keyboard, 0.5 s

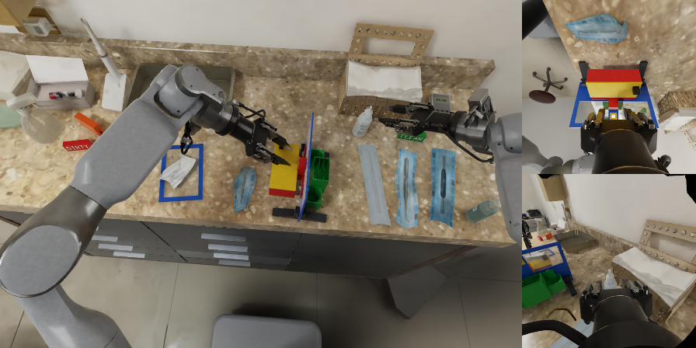R 328 699 514, -68 50 54, 62 0 78, 43. L 65 669 370, 75 65 -11, 14 1 99, 41. Camera 821, 0 90 43, 100 0 0

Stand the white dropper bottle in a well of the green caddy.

R> a16 f12 w12 e1 x1
